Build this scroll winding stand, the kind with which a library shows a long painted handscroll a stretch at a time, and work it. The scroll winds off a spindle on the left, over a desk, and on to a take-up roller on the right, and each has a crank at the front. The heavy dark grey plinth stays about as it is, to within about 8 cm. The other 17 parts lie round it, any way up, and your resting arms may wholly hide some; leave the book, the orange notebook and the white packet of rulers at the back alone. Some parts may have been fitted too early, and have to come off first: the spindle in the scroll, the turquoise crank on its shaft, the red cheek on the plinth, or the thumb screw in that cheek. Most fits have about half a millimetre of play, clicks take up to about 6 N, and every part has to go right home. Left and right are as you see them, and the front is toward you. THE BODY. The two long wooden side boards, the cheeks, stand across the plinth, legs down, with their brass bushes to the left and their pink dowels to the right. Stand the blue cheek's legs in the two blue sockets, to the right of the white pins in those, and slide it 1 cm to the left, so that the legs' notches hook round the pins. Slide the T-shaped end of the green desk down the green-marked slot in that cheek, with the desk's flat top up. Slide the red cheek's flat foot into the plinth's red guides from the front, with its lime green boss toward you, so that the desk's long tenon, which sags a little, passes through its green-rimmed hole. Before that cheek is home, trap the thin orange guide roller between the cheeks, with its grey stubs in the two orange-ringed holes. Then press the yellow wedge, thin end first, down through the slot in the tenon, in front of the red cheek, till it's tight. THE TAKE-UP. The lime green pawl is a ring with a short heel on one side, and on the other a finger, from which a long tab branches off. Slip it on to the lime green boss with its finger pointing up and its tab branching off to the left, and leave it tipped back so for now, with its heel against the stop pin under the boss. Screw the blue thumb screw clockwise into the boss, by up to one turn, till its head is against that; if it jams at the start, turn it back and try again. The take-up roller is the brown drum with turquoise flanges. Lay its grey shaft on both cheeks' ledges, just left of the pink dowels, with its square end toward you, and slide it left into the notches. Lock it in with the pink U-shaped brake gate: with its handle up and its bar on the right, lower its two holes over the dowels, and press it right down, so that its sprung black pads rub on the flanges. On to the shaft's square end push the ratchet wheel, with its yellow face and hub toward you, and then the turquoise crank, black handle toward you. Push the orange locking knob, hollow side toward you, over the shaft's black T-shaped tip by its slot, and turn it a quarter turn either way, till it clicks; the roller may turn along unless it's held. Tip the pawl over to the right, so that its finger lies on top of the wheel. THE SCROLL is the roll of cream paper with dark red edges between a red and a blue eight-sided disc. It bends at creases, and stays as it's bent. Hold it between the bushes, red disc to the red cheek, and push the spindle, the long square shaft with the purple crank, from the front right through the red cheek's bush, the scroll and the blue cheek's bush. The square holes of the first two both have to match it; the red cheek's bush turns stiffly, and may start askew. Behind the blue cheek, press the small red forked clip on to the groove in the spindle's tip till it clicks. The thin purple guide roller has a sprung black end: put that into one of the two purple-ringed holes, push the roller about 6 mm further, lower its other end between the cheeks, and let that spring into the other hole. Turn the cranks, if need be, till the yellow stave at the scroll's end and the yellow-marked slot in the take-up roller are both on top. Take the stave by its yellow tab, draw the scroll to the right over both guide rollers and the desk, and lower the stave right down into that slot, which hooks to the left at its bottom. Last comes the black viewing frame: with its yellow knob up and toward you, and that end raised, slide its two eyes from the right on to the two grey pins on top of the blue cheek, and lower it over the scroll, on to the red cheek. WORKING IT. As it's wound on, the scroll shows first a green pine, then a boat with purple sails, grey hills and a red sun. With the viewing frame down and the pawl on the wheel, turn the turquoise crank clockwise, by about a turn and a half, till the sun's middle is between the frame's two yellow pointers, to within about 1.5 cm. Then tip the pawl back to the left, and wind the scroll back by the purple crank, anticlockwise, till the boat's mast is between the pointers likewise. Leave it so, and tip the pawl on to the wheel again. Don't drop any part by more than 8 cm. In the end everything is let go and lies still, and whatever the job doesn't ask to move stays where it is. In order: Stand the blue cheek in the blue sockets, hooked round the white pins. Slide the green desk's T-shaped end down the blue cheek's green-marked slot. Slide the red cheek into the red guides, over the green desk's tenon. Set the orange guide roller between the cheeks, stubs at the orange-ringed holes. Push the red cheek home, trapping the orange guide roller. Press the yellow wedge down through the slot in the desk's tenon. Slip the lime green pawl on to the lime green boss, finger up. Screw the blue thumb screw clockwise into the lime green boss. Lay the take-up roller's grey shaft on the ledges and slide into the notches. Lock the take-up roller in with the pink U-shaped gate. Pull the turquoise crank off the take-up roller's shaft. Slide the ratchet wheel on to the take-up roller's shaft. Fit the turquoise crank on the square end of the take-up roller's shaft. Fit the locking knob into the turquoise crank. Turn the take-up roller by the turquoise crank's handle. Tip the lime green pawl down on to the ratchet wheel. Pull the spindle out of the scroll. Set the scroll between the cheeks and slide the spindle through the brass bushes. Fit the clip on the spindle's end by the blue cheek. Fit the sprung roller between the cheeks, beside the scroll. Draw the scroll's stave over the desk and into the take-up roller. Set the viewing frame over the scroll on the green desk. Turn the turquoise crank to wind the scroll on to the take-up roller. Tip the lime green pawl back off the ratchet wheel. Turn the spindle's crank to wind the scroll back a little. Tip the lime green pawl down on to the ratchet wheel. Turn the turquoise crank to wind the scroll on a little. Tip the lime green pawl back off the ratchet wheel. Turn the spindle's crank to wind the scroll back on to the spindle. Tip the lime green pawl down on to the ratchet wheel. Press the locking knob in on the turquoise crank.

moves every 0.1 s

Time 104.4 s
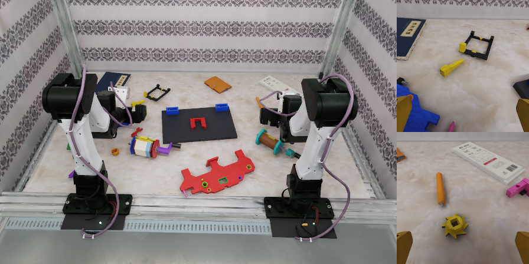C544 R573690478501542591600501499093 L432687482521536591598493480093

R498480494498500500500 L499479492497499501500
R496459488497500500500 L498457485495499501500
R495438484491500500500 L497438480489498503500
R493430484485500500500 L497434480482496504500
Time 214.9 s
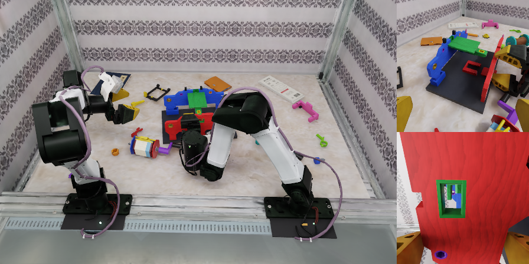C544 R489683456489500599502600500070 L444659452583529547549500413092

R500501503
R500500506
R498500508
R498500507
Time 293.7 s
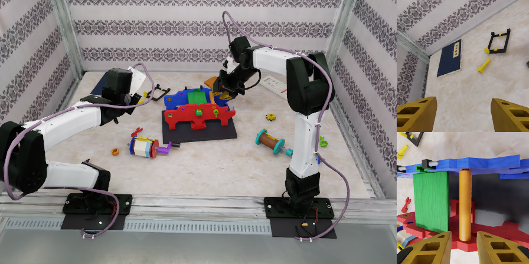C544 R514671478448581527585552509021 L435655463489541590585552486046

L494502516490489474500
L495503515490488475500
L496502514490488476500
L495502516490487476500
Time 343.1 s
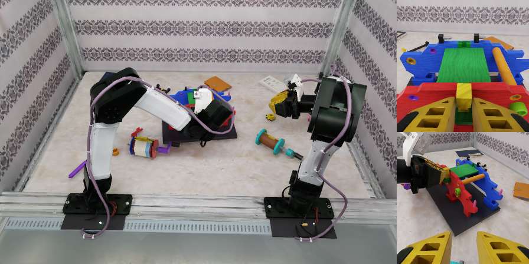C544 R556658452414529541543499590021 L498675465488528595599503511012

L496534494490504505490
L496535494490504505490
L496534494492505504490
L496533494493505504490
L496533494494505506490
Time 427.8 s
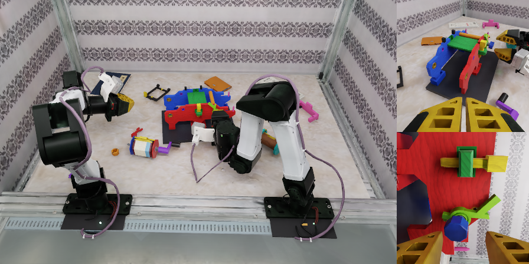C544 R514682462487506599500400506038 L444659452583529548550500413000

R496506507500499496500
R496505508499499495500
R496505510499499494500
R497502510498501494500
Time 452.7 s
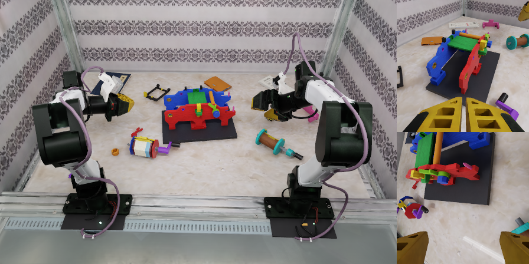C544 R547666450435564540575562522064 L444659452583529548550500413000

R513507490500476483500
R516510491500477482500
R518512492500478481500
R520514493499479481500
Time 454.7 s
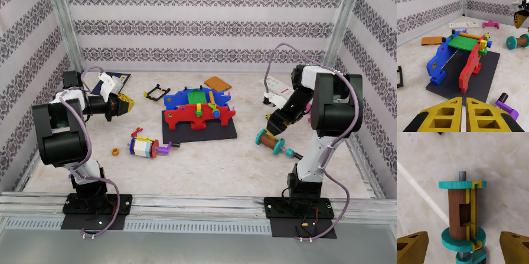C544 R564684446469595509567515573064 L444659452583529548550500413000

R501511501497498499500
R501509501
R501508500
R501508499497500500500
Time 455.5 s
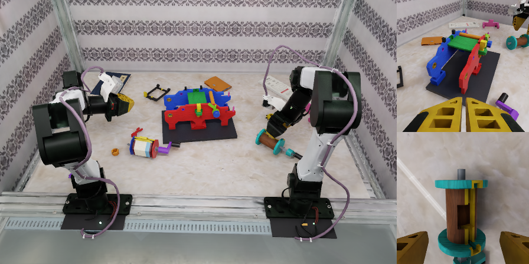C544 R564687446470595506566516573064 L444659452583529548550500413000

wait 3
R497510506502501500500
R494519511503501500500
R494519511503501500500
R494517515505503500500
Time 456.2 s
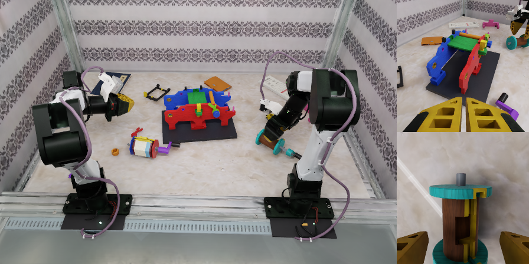C544 R563692447470595506565515574064 L444659452583529548550500413000

R495513517507504500500
R496510515506504500500
R497509507502503500500
R498507501499502500500
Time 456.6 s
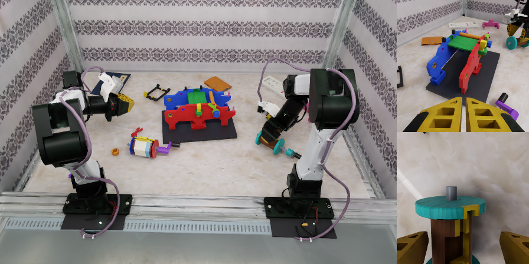C544 R562695450470595511566512574064 L444659452583529548550500413000

R498507496
R498507493497501501500
R498506492497501501500
R498505493497500501500
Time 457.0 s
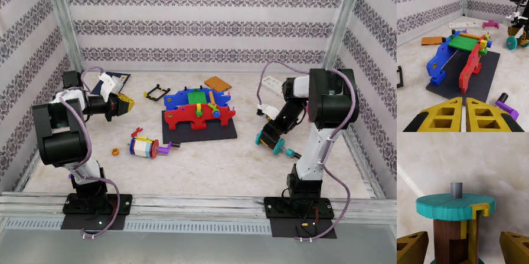C544 R561698448470595508565514574064 L444659452583529548550500413000

R497506493496500500500
R497505494497500500500
R497503495
R499501496
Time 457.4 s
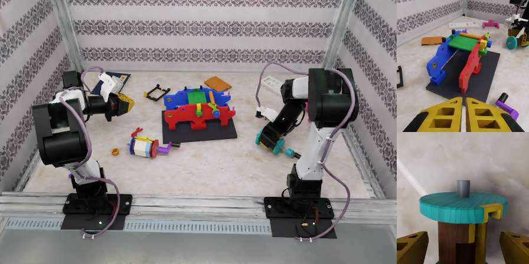C544 R561699446470595506565516575064 L444659452583529548550500413000

R500500498
hold
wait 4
R500499499499501501460
R500499499499500500460
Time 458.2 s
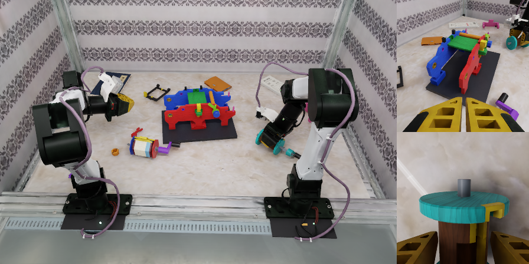C544 R561699446470595505565516574043 L444659452583529548550500413000

R500500499499500500460
R500500499499500500462
R500499500500500501462
R499499499500500501462
R499499500
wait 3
R499497500
R499495499
R499494500
R499492500
R499490500
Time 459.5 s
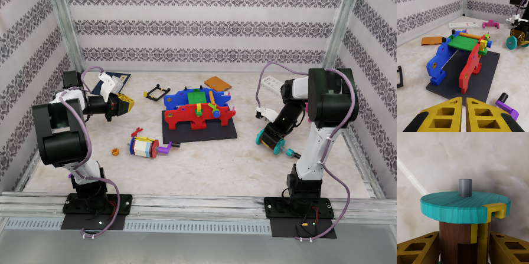C544 R561699446470595505565517574040 L444659452583529548550500413000

R499488500
R499486501
R499484504
R499483506503500500490
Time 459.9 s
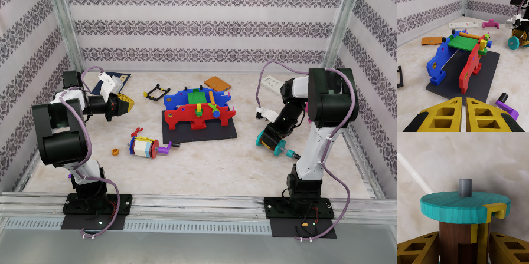C544 R561698444470595501565519573040 L444659452583529548550500413000

R499482508504500500490
R499479508504500500490
R499477508504500500490
R491466516502505504490
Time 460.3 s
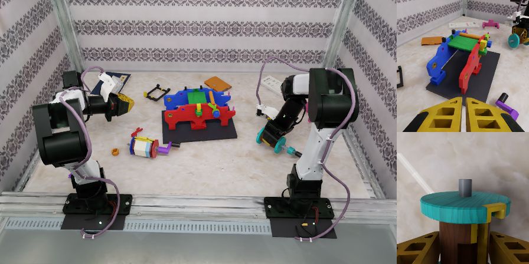C544 R561695445470595501566519573040 L444659452583529548550500413000

R483456524501509508490
R473449532498514512490
R465450534495517516490
R462458531490519518490
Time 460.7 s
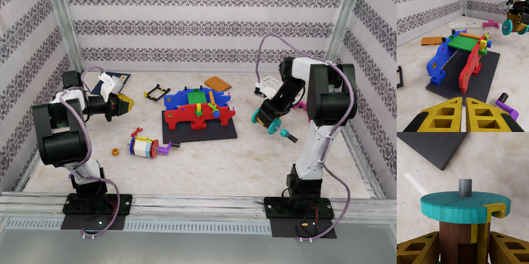C544 R554681456463592507572524565040 L444659452583529548550500413000

R461461530488521519490
R460463531488521519490
R459464533489521519490
R460468532490521519490
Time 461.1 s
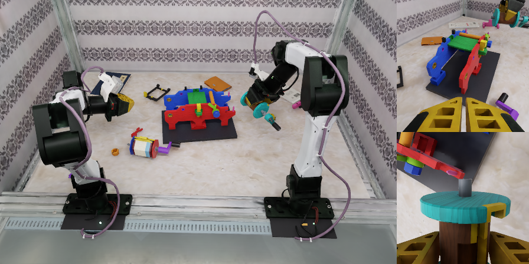C544 R544671466450586507578541547040 L444659452583529548550500413000

R462472532490520519490
R470479524493516516490
R469480528494515516490
R467480532495516517490
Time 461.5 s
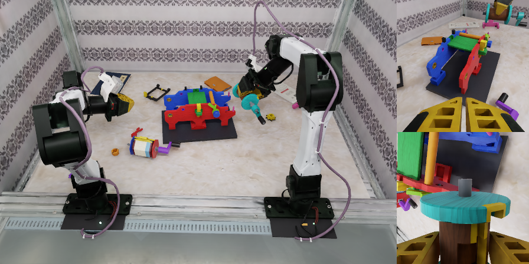C544 R537667472441581507579555528040 L444659452583529548550500413000

R471481532498513515490
R469482536499514515490
R470483536499514516490
R472483535501512515490
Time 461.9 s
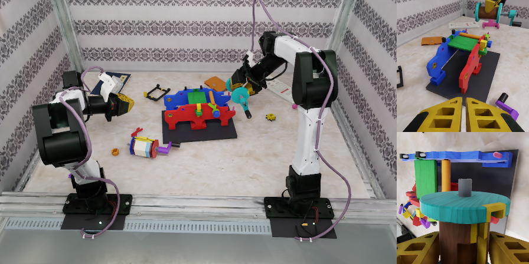C544 R530665479435575511576564511040 L444659452583529548550500413000

R477492530502508512490
R482498525504505509490
R484502522505503508490
R487504518506501507490
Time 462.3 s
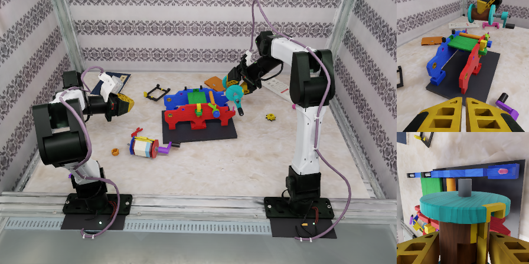C544 R527666483432572514573568505040 L444659452583529548550500413000

R489506513506500506490
R490507511505499505490
R491506510505499504490
R491505511506498504490
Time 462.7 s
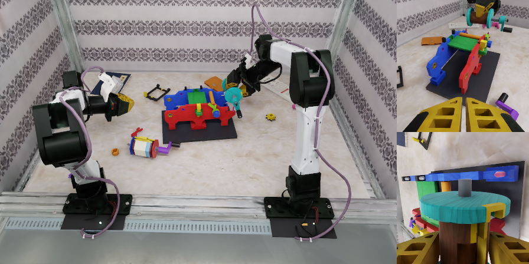C544 R526669484432572515573568504040 L444659452583529548550500413000

R491506510506498504490
R491505510505498504490
R491502509505498504490
R491499509505498504490
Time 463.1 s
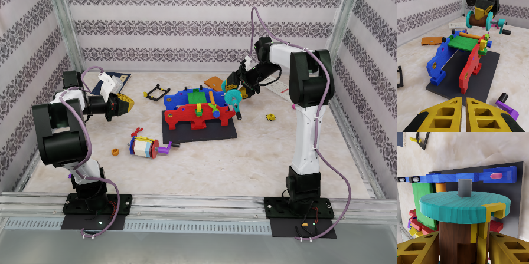C544 R526671484432572515573568504040 L444659452583529548550500413000

R491498509505498504490
R491498508505498504490
R491498508505498504490
R492498507504498504490
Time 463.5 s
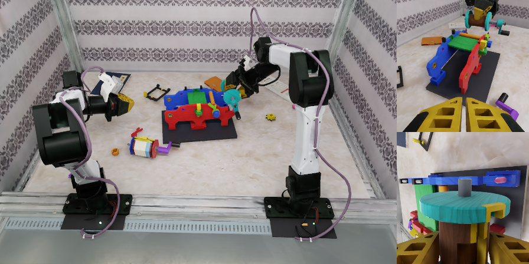C544 R525671485430570516572570506040 L444659452583529548550500413000

R495498505503499503490
R498498504
R499498502
hold
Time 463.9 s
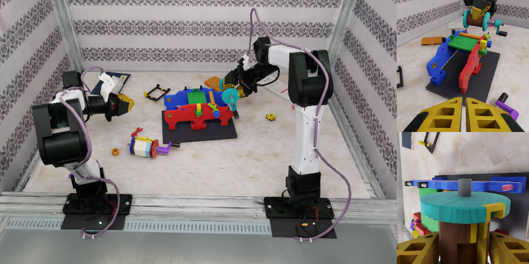C544 R524671486429568517570571508040 L444659452583529548550500413000

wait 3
R499500498500499499490
R498500496
R498500496
R499500497
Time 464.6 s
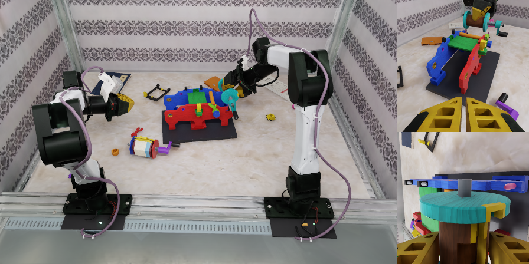C544 R523671486429568517570571508040 L444659452583529548550500413000

R500498498
R501498499
R501498499
R501498499
R501498499
R501498499
R501498499
R501497500
R501497500
R501497500
R501497500
R501497500
R501498500
R501497500
R501498500
R501497500
R500497500
R500497500
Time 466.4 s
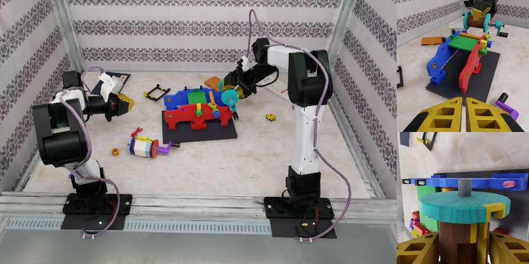C544 R523672485429569516570571508040 L444659452583529548550500413000

R500497500
R500497500
R500498500
hold
hold
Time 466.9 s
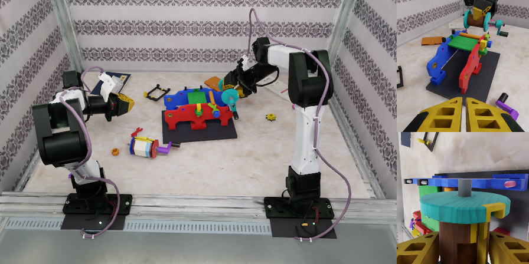C544 R523671485429569517570571508040 L444659452583529548550500413000

hold
R500503500
R500506501
R500508501
R500508500
R500508500
R500507501
R499506502
R499505502
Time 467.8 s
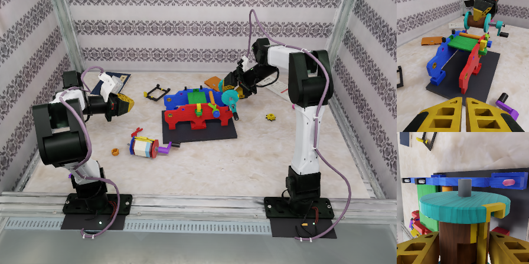C544 R523672485429569516570571508040 L444659452583529548550500413000

R499505502
R500503502
R500503502
R500502501
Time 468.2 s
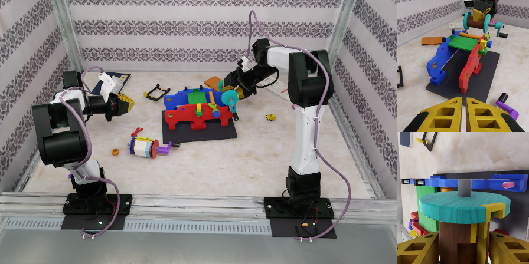C544 R523672485429568517570571509040 L444659452583529548550500413000

R500502500
R500503500
R500503499
R500503499
R500502500
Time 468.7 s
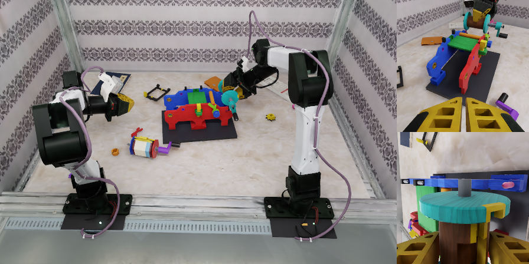C544 R523672485429568517570571509040 L444659452583529548550500413000

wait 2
R500503501
R501506501
R501506501499499501490
R501507501
R501510500
